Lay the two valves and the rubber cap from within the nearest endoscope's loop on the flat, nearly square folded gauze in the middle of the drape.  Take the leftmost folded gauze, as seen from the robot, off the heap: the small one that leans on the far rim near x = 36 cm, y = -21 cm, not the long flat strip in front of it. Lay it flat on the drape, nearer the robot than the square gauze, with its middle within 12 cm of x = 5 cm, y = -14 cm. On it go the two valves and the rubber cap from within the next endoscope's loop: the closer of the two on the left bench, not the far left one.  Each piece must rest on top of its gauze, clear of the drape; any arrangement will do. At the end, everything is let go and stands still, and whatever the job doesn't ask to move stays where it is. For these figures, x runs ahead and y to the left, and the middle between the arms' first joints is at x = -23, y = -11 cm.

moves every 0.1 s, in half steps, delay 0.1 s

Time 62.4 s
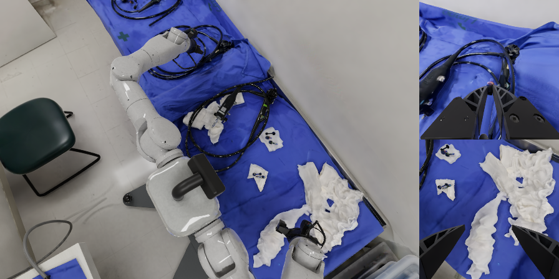C572 R581782251518591537590501456089e533674177 L481795475534581548581501442016e417712382

L619494425498540499490
L607494414498542499490
L602492408500546497490
L587496397501544498490
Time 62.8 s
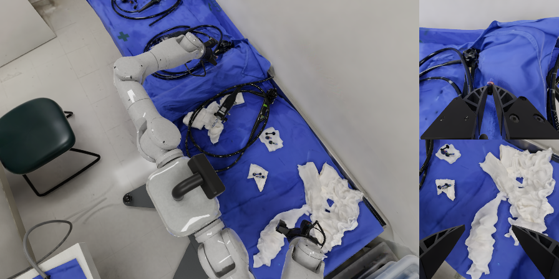C572 R581782251518591537590501456089e533674177 L503795459547581535559501419016e419714383

L577496390501542498490
L567498383498542499490
L560500383500538500490
L557502381500536500490
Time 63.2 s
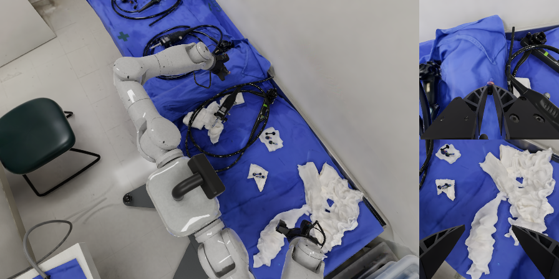C572 R581782251518591537590501456089e533674177 L519795436556581519532501405016e419714383

L555502377500536500490
L551504375500538500490
L549506371497540500490
L545506373497544500490
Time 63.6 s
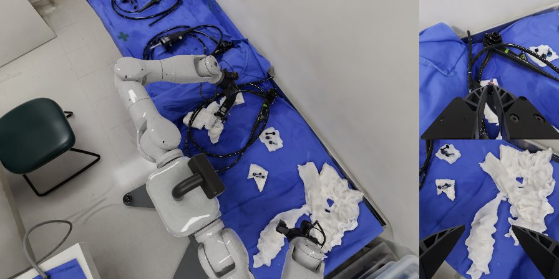C572 R581782251518591537590501456089e533674177 L530795411559581504505501400016e420715384

L544504372500548500490
L540504369500546500490e522552503
L539504368498546499490e528562502
L529518354497548500490e533566501
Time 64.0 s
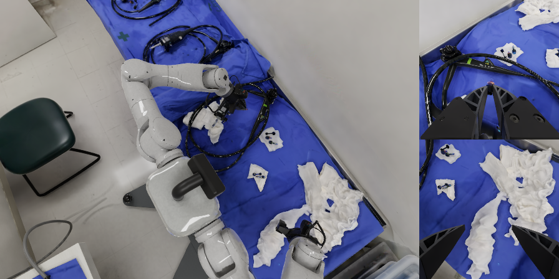C572 R581782251518591537590501456089e533674177 L538795386557581486473502404016e425721385

L527518353494544501490
L532508364497542500490
L533504367498542499490
L534500365498542496490
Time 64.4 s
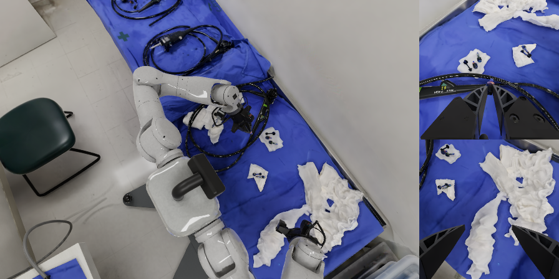C572 R581782251518591537590501456089e533674177 L543799357547582467444500417016e434733385

L533502367500542497490
L532504371500542497490
L531502375498544499490e592546484
L524532410500530500490e569546478
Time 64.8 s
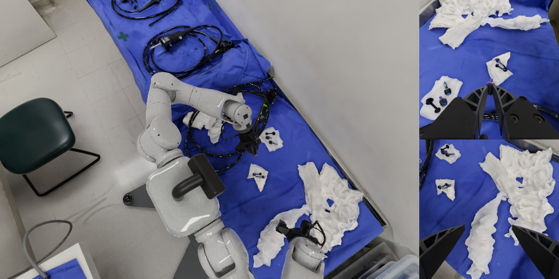C572 R581782251518591537590501456089e533674177 L548801331536581454421500438016e448742384

L520560436500516497490
L506570467
L498562486
L498546499
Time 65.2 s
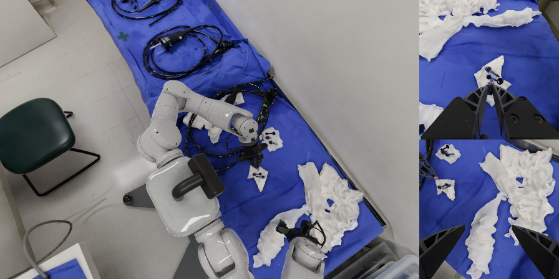C572 R581782251518591537590501456089e533674177 L552811320531581450415501448016e457750380

L498534499
L500516500499500502514
L498506499499500502509
L500502500500500500506
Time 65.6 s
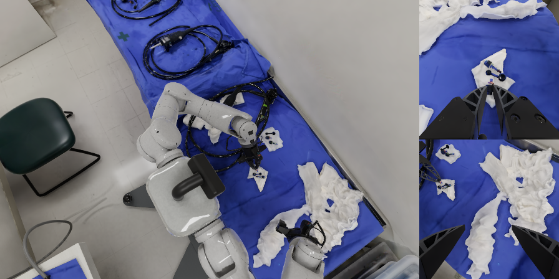C572 R581782251518591537590501456089e533674177 L552817320531581450415500448021e457751379

L501500498
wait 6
L500478500
L500456500
L502424514506500502540
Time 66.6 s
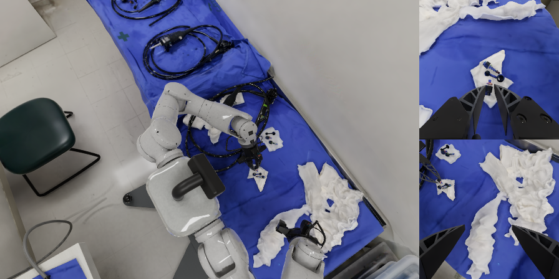C572 R581782251518591537590501456089e533674177 L551815319530581450415499447025e458750380

L502406526509500504540
L507400546520500507540
L503408566530500513531
L507422556525502510518
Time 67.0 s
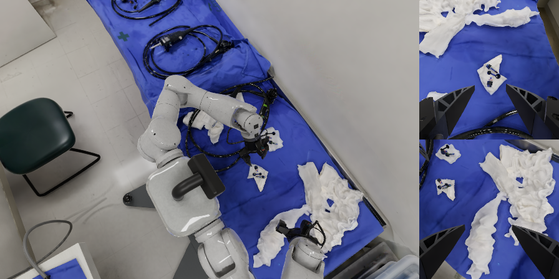C572 R581782251518591537590501456089e533674177 L549798326524588458415498447077e461743384

L511438544519500504506
L507470525510500502500
L506488509
hold
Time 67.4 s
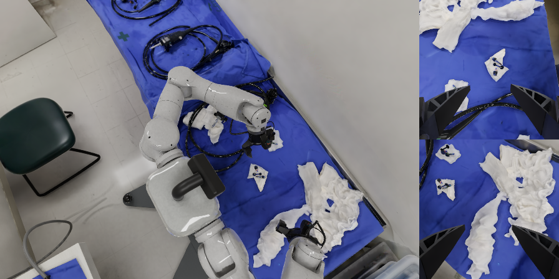C572 R581782251518591537590501456089e533674177 L550789333520593468415500447089e466733387

hold
hold
hold
hold
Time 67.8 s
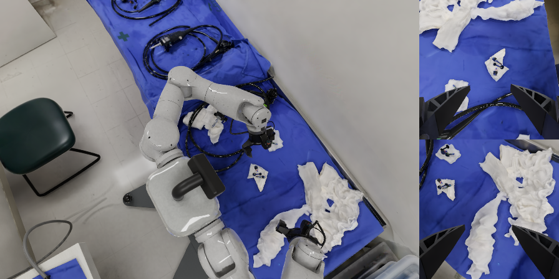C572 R581782251518591537590501456089e533674177 L551789333520593468415500447089e466733387

hold
hold
hold
hold
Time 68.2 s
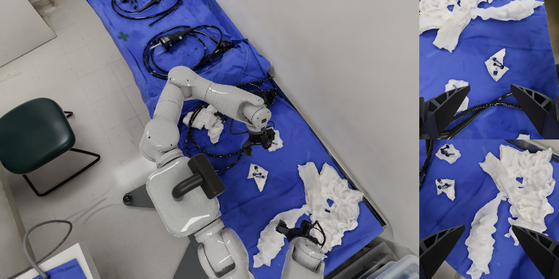C572 R581782251518591537590501456089e533674177 L551789333520593468415500447089e466733387

hold
hold
hold
hold
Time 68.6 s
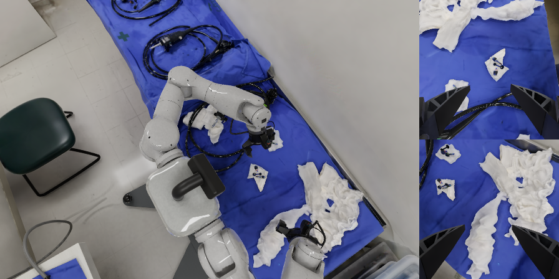C572 R581782251518591537590501456089e533674177 L551789333520593468415500447089e466733387

done
